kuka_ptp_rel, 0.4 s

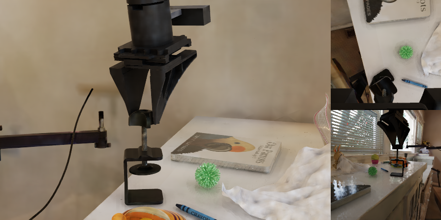R joints 14 118 114 -77 -9 -46, 389 93 129, 10 18 -98, 87 -49 0, 35. Camera 421 -465 253, 0 98 -21, 100 0 0

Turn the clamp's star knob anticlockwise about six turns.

PTP_REL {A1 0.02, A2 -0.26, A3 -0.47, A4 -4.04, A5 -1.89, A6 -27.20}
GRIP(34.9)
